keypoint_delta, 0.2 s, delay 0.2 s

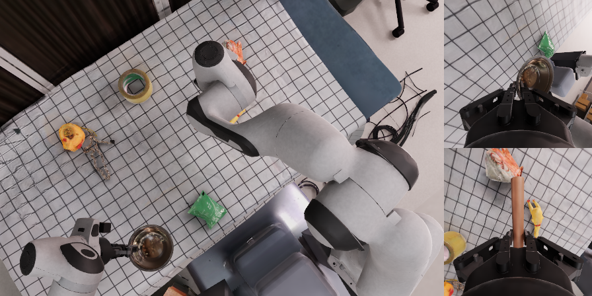R -23 1157 340, 3 100 -1, 88 -3 -48, 25. L -273 1151 -118, 47 88 -3, 88 -47 -4, 10. Camera 1268, 0 99 15, 100 0 0

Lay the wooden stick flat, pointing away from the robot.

R535496393514498479476500524 L500500500491505500509495500
